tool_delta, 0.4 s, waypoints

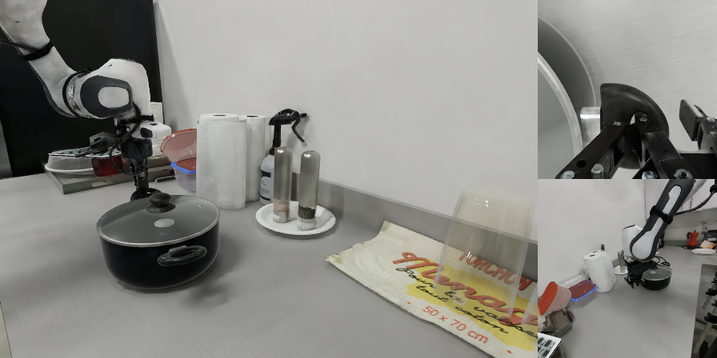R -329 311 781, 0 100 -1, -47 0 88, 30. Camera 397, 1 30 95, 100 -2 0

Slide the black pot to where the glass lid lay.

R548550494500500479499
